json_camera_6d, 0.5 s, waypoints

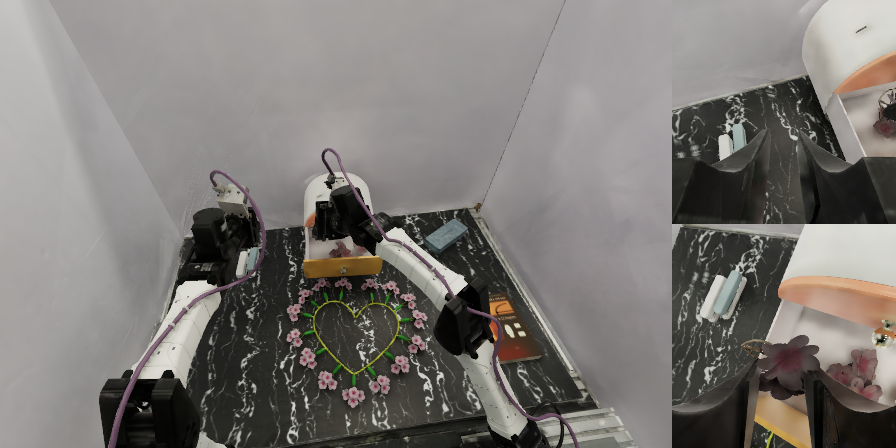R -41 13 906, -51 -15 85, 86 -11 50, 37. L -210 -2 819, 18 -54 82, 98 11 -15, 21. Camera 892, -3 -70 -72
{"right": {"position": [-0.041, 0.013, 0.906], "rotation": [-0.017, -0.983, -0.183, 0.860, -0.108, 0.499], "gripper": 0.037}, "left": {"position": [-0.210, -0.002, 0.819], "rotation": [0.005, -0.833, -0.553, 0.983, 0.107, -0.151], "gripper": 0.021}}

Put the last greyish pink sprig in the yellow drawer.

{"right": {"position": [-0.041, 0.032, 0.929], "rotation": [-0.040, -0.990, -0.139, 0.870, -0.103, 0.482], "gripper": 0.025}, "left": {"position": [-0.210, -0.002, 0.819], "rotation": [0.003, -0.832, -0.554, 0.983, 0.105, -0.152], "gripper": 0.020}}
